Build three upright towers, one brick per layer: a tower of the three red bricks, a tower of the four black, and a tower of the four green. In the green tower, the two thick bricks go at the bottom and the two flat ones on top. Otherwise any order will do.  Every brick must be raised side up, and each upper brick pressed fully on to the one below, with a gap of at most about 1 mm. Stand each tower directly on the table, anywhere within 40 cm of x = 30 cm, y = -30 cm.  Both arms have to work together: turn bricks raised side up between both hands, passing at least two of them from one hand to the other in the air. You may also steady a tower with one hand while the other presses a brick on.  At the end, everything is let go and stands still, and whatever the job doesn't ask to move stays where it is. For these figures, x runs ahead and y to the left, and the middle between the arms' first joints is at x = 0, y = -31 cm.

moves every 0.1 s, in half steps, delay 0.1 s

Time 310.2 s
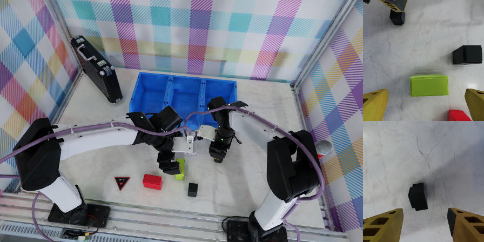C555 R540690350501600499540501592052 L503681336550586496492500400085

R511492493484562491500
R511488493487562489500
R510488495487562489500
R511488493486562491500
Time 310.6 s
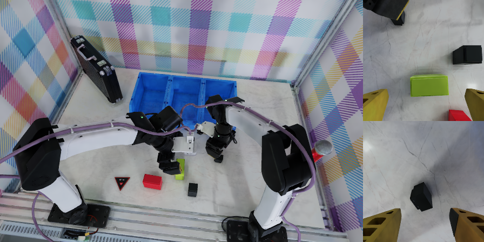C555 R540691351503600493563504577054 L503681336550586496492500400085

R513488494484562491500
R513490494484564491500
R511488493484564491500
R511488491484562491500
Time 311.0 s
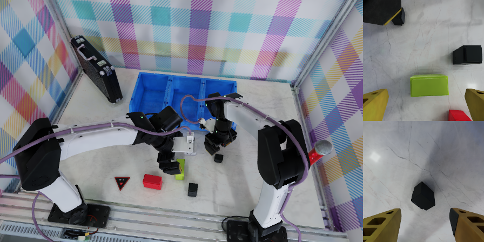C555 R540691351503599487582505556054 L503681336550586496492500400085

R511488491483562493500
R511488491483562493500
R510490488483564493500
R510490488484562491500
